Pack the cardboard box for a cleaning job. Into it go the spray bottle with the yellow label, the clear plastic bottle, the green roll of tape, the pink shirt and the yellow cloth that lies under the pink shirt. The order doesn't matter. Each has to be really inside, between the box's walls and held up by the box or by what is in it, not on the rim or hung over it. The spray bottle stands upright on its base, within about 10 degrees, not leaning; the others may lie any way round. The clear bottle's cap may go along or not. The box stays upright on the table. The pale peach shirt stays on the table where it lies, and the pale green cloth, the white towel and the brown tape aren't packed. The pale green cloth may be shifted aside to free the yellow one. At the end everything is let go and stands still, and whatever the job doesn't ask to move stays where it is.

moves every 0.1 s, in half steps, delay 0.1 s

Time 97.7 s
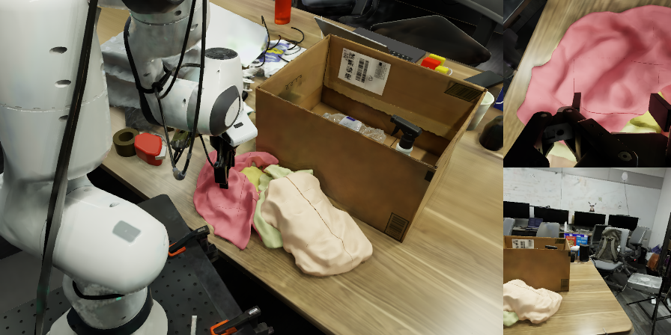C545 R477690429499600499516501599074e454534364

R512552514
R510544513
R510540513
R510536513
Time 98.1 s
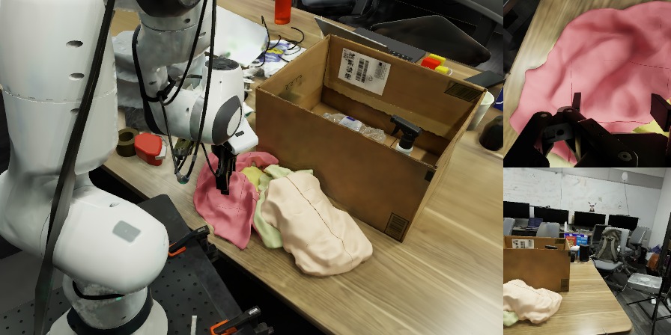C545 R478695429499600499517501599074e457537369

R510534513
R510534511
R508534511
R508528511
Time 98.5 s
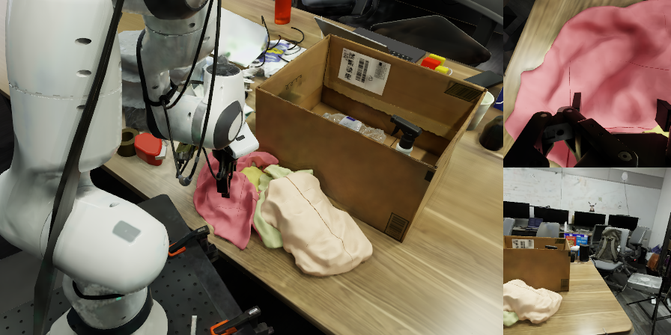C545 R478698429499600499517501599074e458539371

R508522511
R508516511
R508514511
R505512509
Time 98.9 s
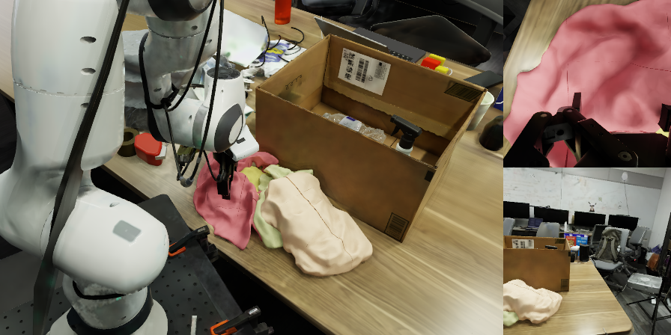C545 R478700430499600500517500599074e458540373

R503510506
R502506502
hold
hold
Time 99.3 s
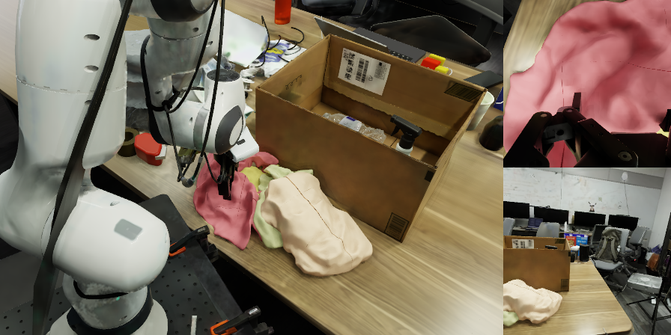C545 R479702431500600500518500598074e459541375

hold
hold
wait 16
R497500496498500500460
R498500498498500500460
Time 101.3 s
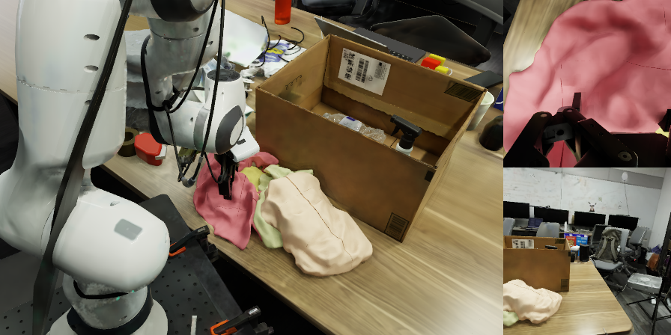C545 R479702431500600500518500598072e459541375

R498498498498500500460
R500500500498500500460
R498500498498500500460
R498502498498500500460
